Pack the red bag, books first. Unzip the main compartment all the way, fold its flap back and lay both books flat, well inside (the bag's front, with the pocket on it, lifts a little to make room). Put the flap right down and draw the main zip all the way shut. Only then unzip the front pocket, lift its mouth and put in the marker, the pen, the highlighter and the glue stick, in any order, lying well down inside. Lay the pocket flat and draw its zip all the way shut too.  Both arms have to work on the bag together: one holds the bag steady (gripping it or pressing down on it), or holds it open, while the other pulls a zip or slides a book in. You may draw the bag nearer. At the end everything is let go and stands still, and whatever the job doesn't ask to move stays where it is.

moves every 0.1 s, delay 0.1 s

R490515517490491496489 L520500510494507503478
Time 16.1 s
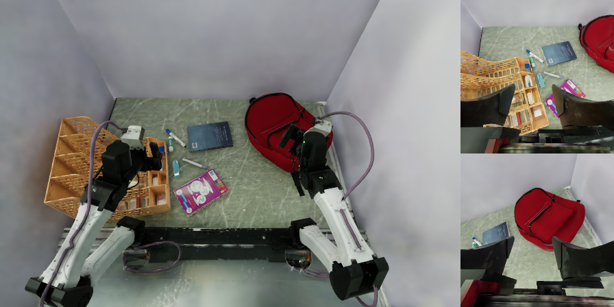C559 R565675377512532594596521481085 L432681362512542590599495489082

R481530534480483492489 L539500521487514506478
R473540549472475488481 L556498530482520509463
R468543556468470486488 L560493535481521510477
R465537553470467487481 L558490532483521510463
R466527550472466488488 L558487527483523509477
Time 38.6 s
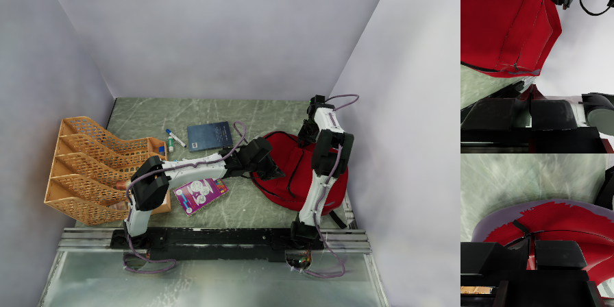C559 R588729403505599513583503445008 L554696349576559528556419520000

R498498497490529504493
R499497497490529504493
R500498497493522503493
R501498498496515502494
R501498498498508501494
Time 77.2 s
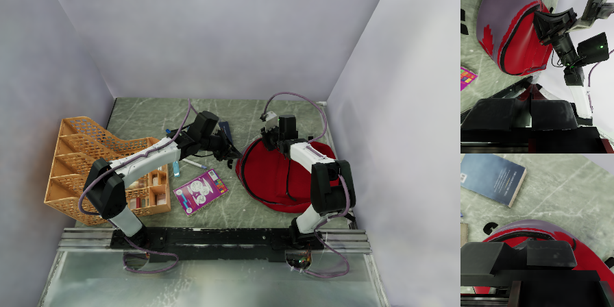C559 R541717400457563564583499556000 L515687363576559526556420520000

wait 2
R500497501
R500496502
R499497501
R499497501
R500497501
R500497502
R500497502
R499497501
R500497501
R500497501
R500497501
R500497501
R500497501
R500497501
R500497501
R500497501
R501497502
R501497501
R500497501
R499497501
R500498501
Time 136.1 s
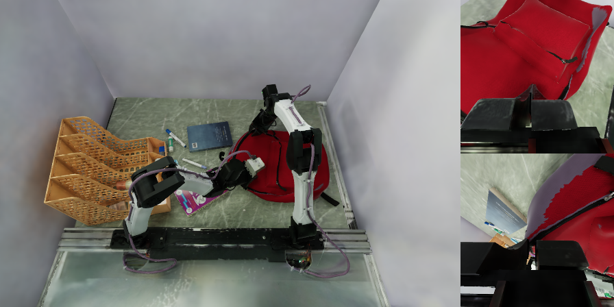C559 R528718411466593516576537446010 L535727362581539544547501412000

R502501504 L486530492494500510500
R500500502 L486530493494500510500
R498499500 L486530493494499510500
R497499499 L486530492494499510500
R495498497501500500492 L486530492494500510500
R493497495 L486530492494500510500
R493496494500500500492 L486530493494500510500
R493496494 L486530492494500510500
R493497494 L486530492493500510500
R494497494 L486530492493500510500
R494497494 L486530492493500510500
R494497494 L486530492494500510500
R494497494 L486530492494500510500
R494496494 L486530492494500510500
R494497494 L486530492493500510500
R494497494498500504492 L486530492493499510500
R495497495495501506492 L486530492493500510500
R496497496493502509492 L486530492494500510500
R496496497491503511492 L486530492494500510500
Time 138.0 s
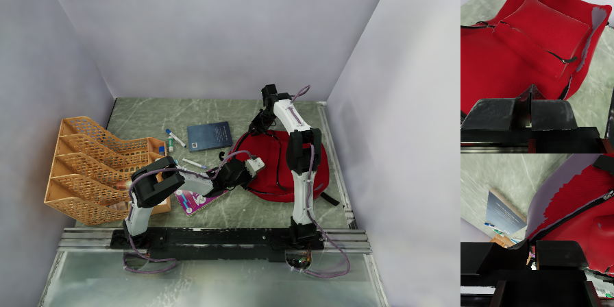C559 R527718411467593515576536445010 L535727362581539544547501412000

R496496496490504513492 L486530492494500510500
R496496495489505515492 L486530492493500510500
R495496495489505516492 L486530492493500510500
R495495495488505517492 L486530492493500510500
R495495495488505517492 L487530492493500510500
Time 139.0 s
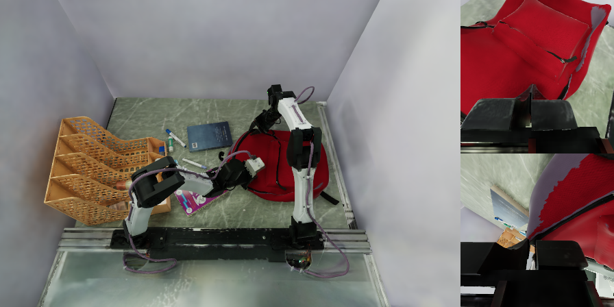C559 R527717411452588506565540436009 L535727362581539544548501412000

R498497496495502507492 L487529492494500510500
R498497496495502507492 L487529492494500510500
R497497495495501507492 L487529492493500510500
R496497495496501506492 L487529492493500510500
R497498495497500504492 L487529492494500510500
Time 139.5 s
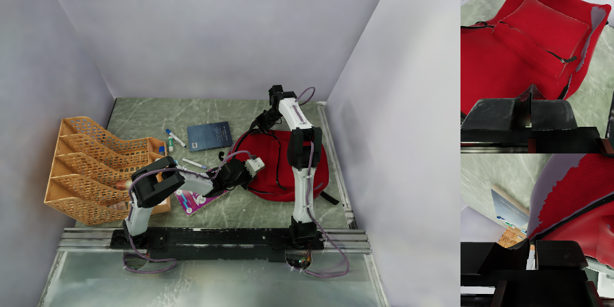C559 R527717412448585505562542433009 L535727362581539544548501412000

R498498496 L487529492494500510500
R499498496 L487529492494500510500
R499499496 L487529492493500510500
R499499496 L487529492493500510500
R499499496 L487529492494500510500
R499499496 L487529492494500510500
R499499496 L487529492494500510500
R499499496 L487529492494500510500
R499499497 L487529492494500510500
R500499497 L487529492493500510500
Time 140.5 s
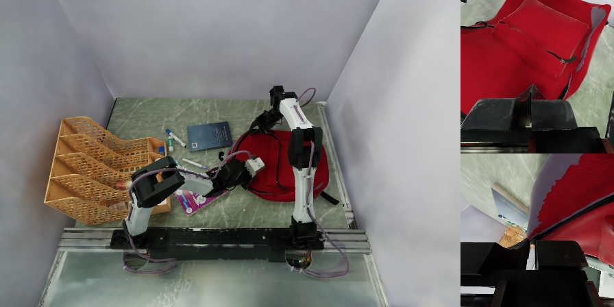C559 R527717411446584504561542433009 L535727362581539544548501412000

R500499497 L487529492493500510500
R500499498 L487529492494500510500
L487529492494500510500
L487529492494500510500
L487529492493500510500
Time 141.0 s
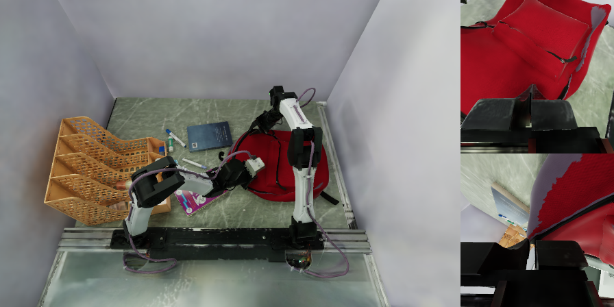C559 R526717411446584504560542433009 L535727362581539544548501412000

R495499496498501499492 L487529492493500510500
R489498493496503500492 L487529492494500510500
R485497491493506501492 L487529492494500510500
R482496489491509502492 L487529492494500510500
R480496487490511502492 L487529492494500510500
R480496488489512502492 L487529492494500510500
R479496487488513501492 L487529492493500510500
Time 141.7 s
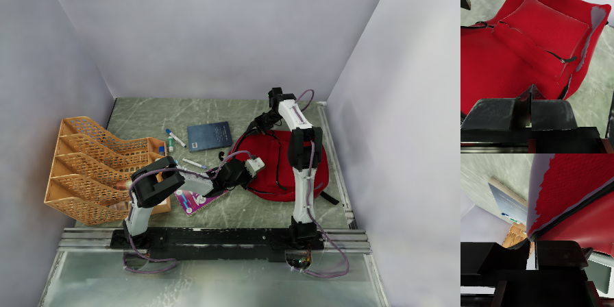C559 R522715408441581502552540425009 L535727362581539544548501412000

R479496487488514501492 L487529492493500510500
R480497486491512499492 L487529492494500510500
R480498485494510497492 L487529492494500510500
R481499484497508496492 L487529492494500510500
R483500484498507495492 L487529492493500510500
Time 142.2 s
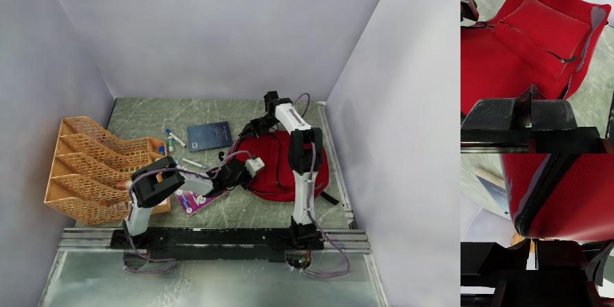C559 R515714402439579501542534416009 L535727362581539544548501412000

R484501485500506494492 L487529492493500510500
R486502486500506493492 L487529492494500510500
R491503491501505493492 L487529492494500510500
R492503492501505493492 L487529492494500510500
R493503493501505493492 L487529492494500510500
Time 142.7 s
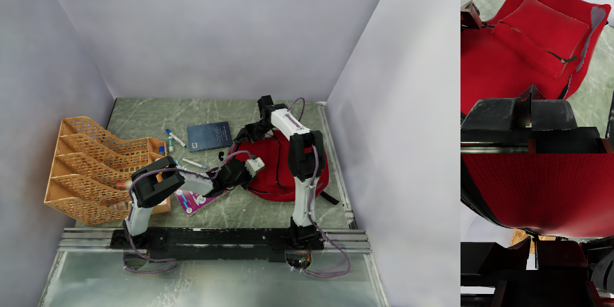C559 R511714397441581502541532415009 L535727362581539544548501412000

R494503492501505494492 L487529492493500510500
R495503495501504494492 L487529492493500510500
R496503496501504495492 L487529492494500510500
R496504496501504494492 L487529492494500510500
R496504493501504494492 L487529492494500510500
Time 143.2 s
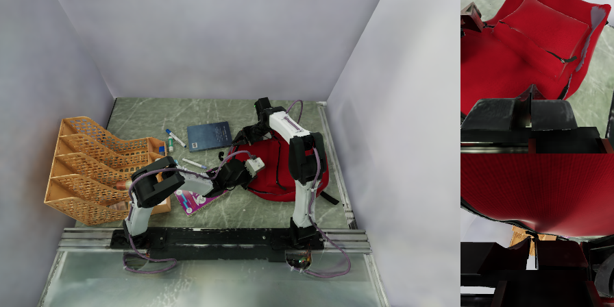C559 R509714394443582504540532414009 L535727362581539544548501412000

R496504492501503494492 L487529492494500510500
R497504495501503494492 L487529492494500510500
R498504498501503495492 L487529492493500510500
R500504500501503495492 L487529492493500510500
R500504500500503495492 L487529492494500510500
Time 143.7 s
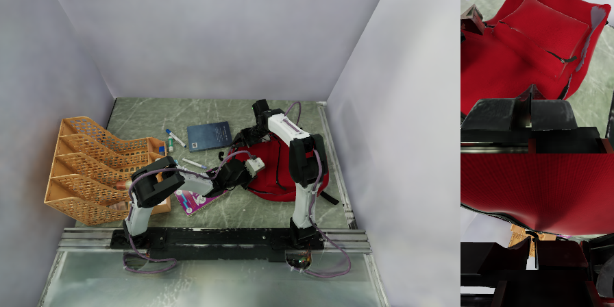C559 R508714392444582504540532414009 L535727362581539544548501412000

R500504501501503495492 L487529492494500510500
R500504501501503495492 L487529492494500510500
R500503501501502496492 L487529492494500510500
R501504501500502497492 L487529492494500510500
R501503501 L487529492493500510500
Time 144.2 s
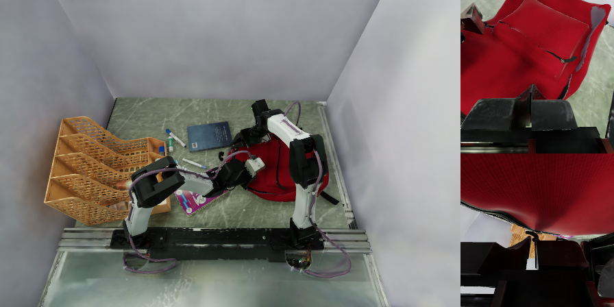C559 R508714392445584505539531413009 L535727362581539544548501412000

R500503500 L487529492493500510500
R500503500 L487529492494500510500
R500503500 L490521494494500510500
R501503500 L494512496494500510500
R501503500 L497504498494500510500
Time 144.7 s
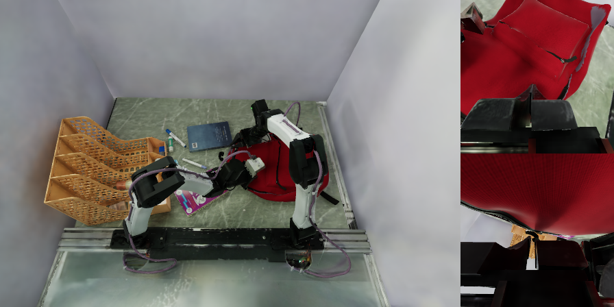C559 R508714392446584506539531413009 L535727362581540544548501412000

R501503500 L500497500494500509500
R501503500 L498487500495500508500
R501503500 L497476499496500506500
R500503500 L496466498497499503500
R501503500 L496456498
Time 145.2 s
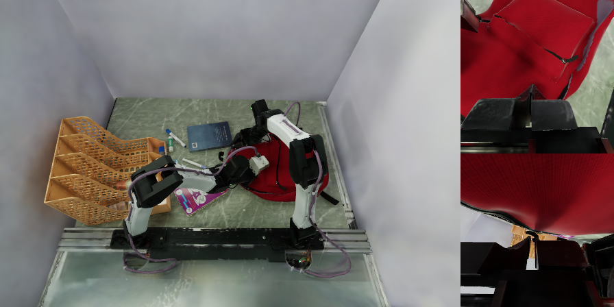C559 R507714392446584506539531413009 L534727361575551541547501412000

R502503500 L487449494
R502502501 L481443490501499496500
R502502501 L477438488503499493500
R502502501 L472438488504499491500
R502502501 L470443490504499491500
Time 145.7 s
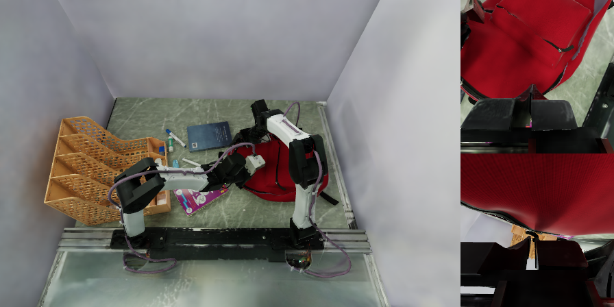C559 R507714392446584506539531413009 L525719356573556540547501412000

R502502500 L468448492503499492500
R500504493502500496492 L471452499498494490500
R497506486503501494492 L475455504493490487500
R496508479504501491492 L477459508488486485500
R496509477505501490492 L478463509484485484500
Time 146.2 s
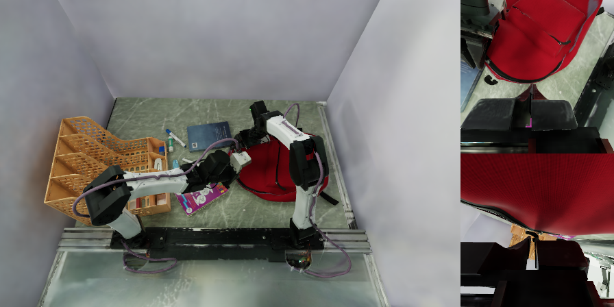C559 R505714387449586508540532414009 L511710355570556544556494418000

R499510478505502490492 L478463510483484484500
R501510479504502490492 L479463510483484483500
R503511480504502489492 L479462509483484482500
R504511481504502489492 L480460509483485482500
R506512479503502491492 L480460510483485481500
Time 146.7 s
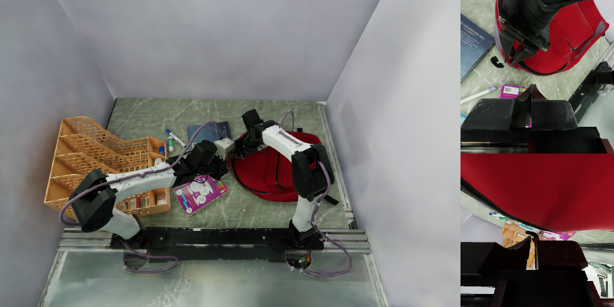C559 R504716378458590514545533417009 L499707360564561546572472437000

R507513478502501492492 L481459510483485482500
R509513478502501493492 L483457511484485481500
R509513479502501493492 L484454511485485481500
R511514478502501493492 L484450512486485480500
R512514480502500492492 L484449513487485480500
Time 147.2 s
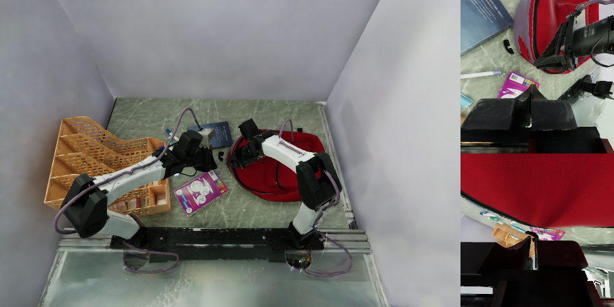C559 R505719368462591516547534419009 L488704364559567545581453464000

R510512487502501493492 L484450513487485481500
R509510495501501494492 L483451512487485481500
R508508500500502495492 L485453511488486482500
R507508502500502495492 L487455509490488483500
R507508502500502495492 L491456507493491485500
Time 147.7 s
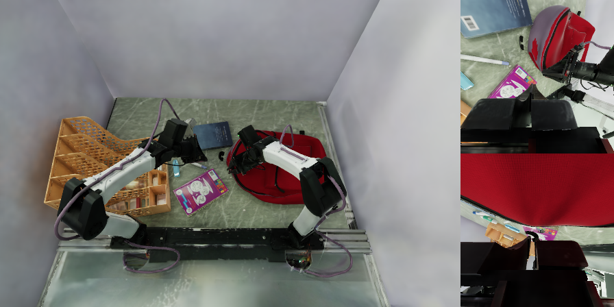C559 R505720365464592516549533419009 L479700369556570544580440493000

R507507502500502495492 L497459505498495487500
R507508502500502495492 L499461505499496488500
R507507502500502495492 L500462506500496488500
R507507502500502495492 L499462508501496488500
R507507502500502495492 L498462509502495489500
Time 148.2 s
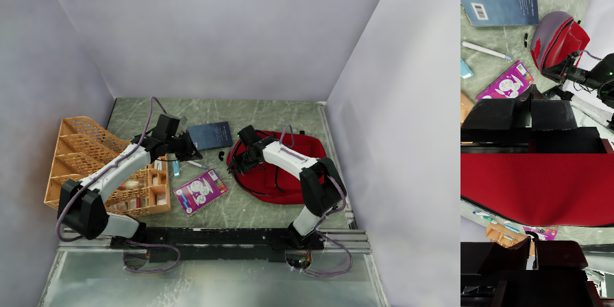C559 R505720365464592516549533419009 L475697369556572541577436506000

R507507502500502495492 L498463509502496489500
R507507502500502495492 L499463508501496490500
R507507502500502495492 L500464508503497490500
R507507502500502495492 L503466507504498491500
R507507503500502495492 L505470506505500492500
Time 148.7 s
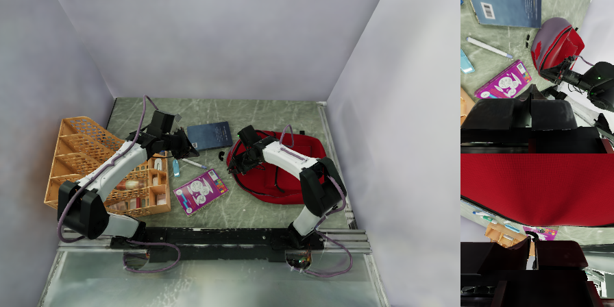C559 R505720365464592516549533420009 L473695370556572541575435513000

R507507503500502496492 L506470506506500492500
R507507503500502496492 L506469507507500492500
R507507503500502496492 L506469508507500492500
R507507502500502495492 L505471507507501493500
R507507502500502495492 L504477505506501494500
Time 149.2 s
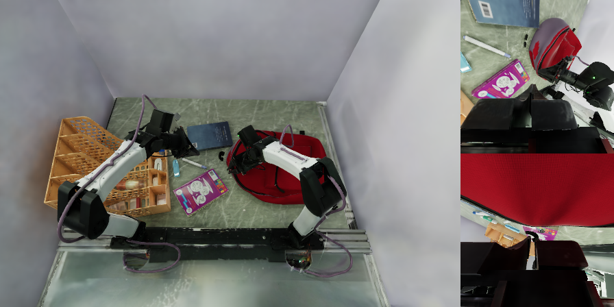C559 R505720365464592516549533420009 L474692371558570541572432513000

R507507502500502495492 L502485503505501496500
R507507502500502495492 L502492502503500498500
R507507502500502495492 L501497502
R507507502500502496492
R507507502500502496492
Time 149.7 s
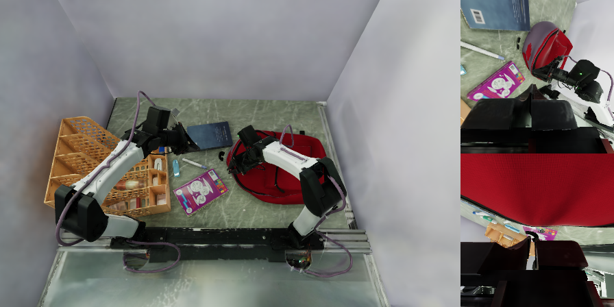C559 R505720365464592516549533420009 L475688372561566544570429510000

R507507502500502496492
R507508502500502495492
R507507502500502495492
R507507502500502495492
R507507502500502495492 L500502500
R507507502500502496492 L500502500
R507507502500502496492 L500502500
R507507502500502495492 L499502500
R507507502500502495492 L499502500
R507507502500502495492 L499502500
R507507502500502496492 L500502500
R507507502500502496492 L500502500
R507507502500502496492
R507510495501502494492
R508513487502501492492 L500502499
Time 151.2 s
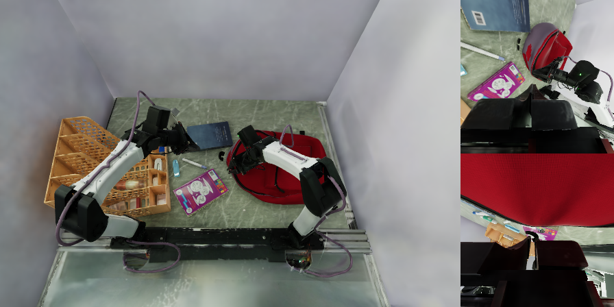C559 R505720364464592516549533420009 L475688372561566545570429510000

R512516481502501492492
R515517480501501492492
R518517481500501493492
R519517483500501493492
R521518483500501493492
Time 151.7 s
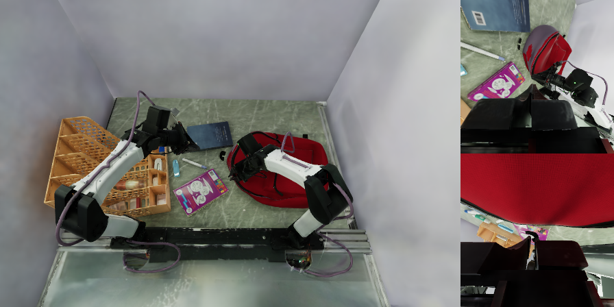C559 R507722357466593518552534422009 L475688372561566545570429510000

R524519484500501492492
R526520485500501492492
R528520486500501491492
R529520488500501490492
R529520490500500490492
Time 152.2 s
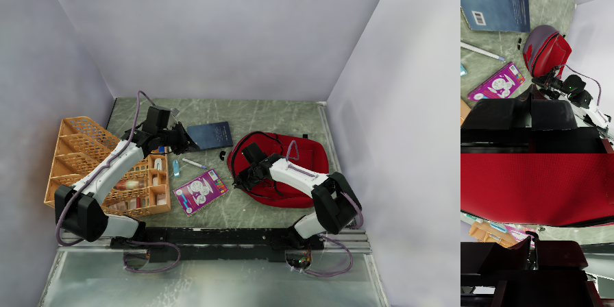C559 R512726349467593517553533422009 L475688372561566545570429510000

R528519493500500490492
R525517497500500490492
R523516497499500491492
R523515498499501491492
R524516497499501491492
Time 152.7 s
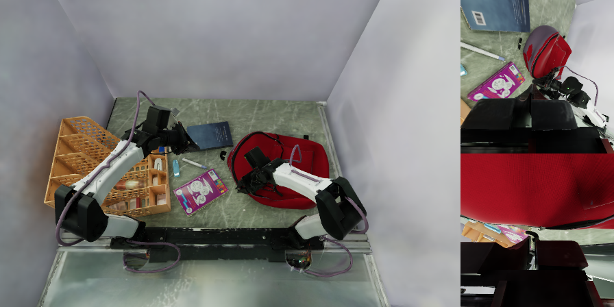C559 R515727347468593517556533424009 L475688372561566545570429510000

R525516497499501491492
R525517498499501490492
R524516499499502491492
R522515500499502491492
R520514502499503491492
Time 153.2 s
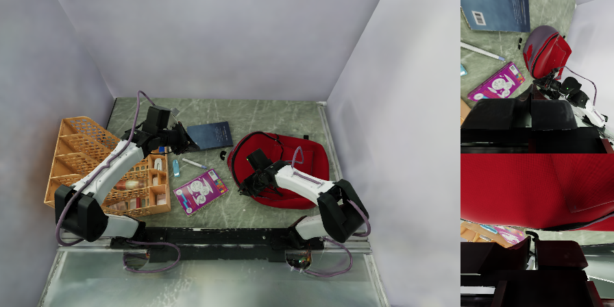C559 R517728345469594517557532425009 L475688372561566545570429510000

R518513503499503492492
R518512503499503492492
R517513503499503492492
R517512504499503492492
R517512504499503492492
R517512504499503492492
R517512504499503492492 L513507505
R517512504500503492492 L525513510
R516512504500503492492 L526515512500498500500
R516512504500503492492 L531517515500497500500
R516512504500503492492 L531514519502495499500
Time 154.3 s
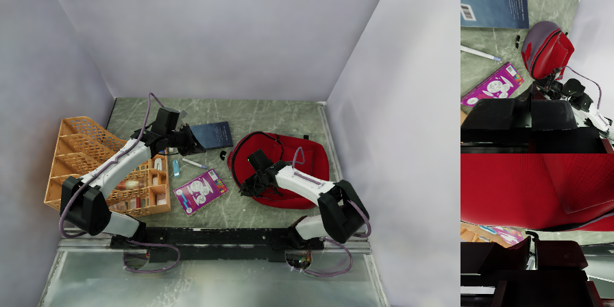C559 R518729344470594516557532424009 L482693372561568541571430509000

R516512504500503492492 L526509520503494499500
R516512504500503492492 L529510522503494499500
R516512504500503492492 L532508523504494498500
R516512504500503492492 L529504523504494498500
R516512504500503492492 L532503525504494497500
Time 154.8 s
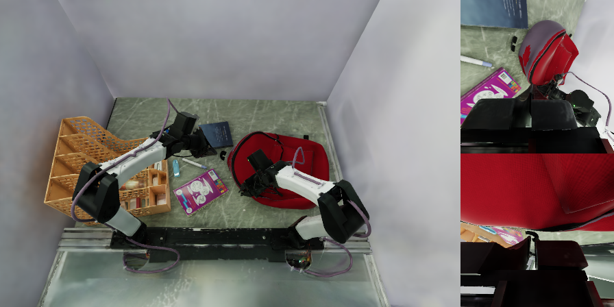C559 R518729344470594516557531424009 L494704376558570541573433513000

R516512504500503492492 L535499527505494496500
R516512505500503492492 L532494526506495496500
R516512505500503492492 L534498527506495496500
R516512504500503492492 L536501526505495497500
R516512505500503492492 L532498525505495497500
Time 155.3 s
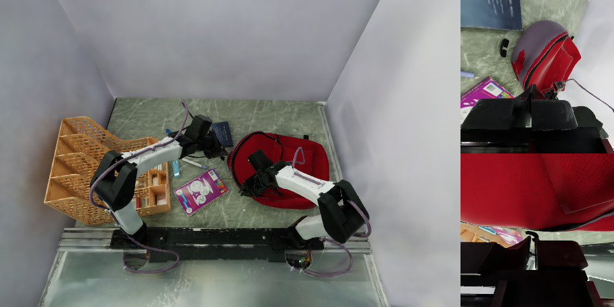C559 R518729344470594516557531424009 L506710381558570543572432513000

R516512505500503492492 L534500525505494497500
R516512505500503492492 L535501525504494497500
R516512505500503493492 L532498524505494496500
R516512505500503493492 L530503523504495496500
R516512504500503492492 L526507520504495497500
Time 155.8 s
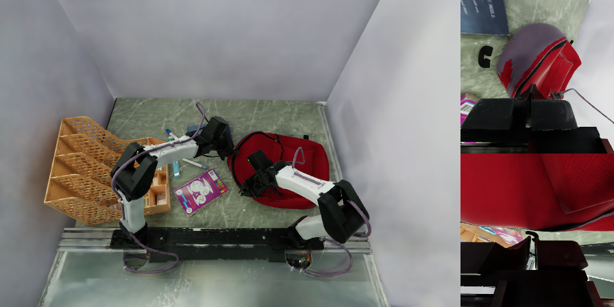C559 R518729344470594516558531424009 L516716384557570544572432514000

R516512504500503492492 L520508518504495497500
R516512504500503492492 L513514514504496498500
R515512504500503492492 L503519509502496499500
R516512504500503492492 L498521506501496500500
R516512504500503492492 L494523505500496501500
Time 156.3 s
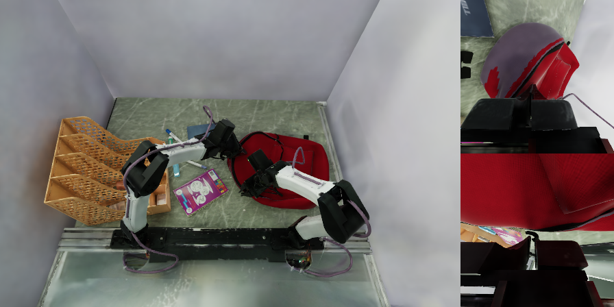C559 R518729344470594516558531424009 L523718387560564547568428512000

R515512504500503493492 L493522504499496503500
R515511504500503493492 L492525503498496504500
R515511504500503493492 L490527502497496505500
R515512504500503493492 L489530501497496505500
R515511504500503493492 L488532500496497506500
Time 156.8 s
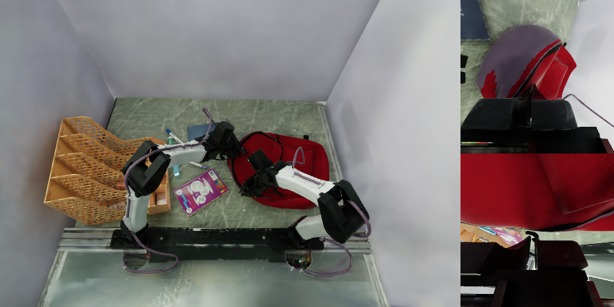C559 R518729344470594516558531424009 L524719388562561549565425510000

R515512504500503493492 L487535499496497507500
R515511504500503493492 L486536499495497507500
R515511504500503493492 L486536498495496508500
R515511505500503493492 L485536497494496509500
R515511505500503493492 L484535497493496509500
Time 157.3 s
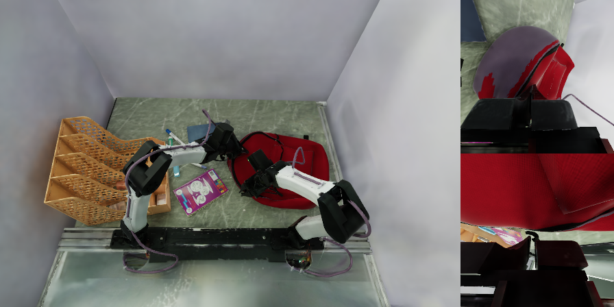C559 R518729344471594516558531424009 L524719388564558551563423507000

R515511504500503493492 L484535497493496510500
R515511504500503493492 L483535497493496510500
R515511505500503493492 L483535497493496510500
R515511505500503493492 L484534497493496510500
R515511505500503493492 L483534496493496510500
R513511500500507492492 L483534496493496510500
